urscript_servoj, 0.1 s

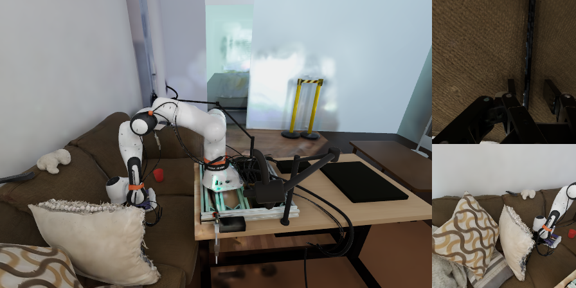R joints -6 71 3 -103 -27 170 82, 505 6 21, -7 -2 -100, 86 50 -7, 37. Camera 77 950 992, -8 -90 -43, -100 9 0
servoj([-0.0973, 1.2409, 0.0457, -1.8021, -0.4796, 2.9624, 1.4321])
rq_move(148)

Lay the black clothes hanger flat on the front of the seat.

servoj([-0.0922, 1.2880, 0.0418, -1.7508, -0.4809, 2.9637, 1.4269])
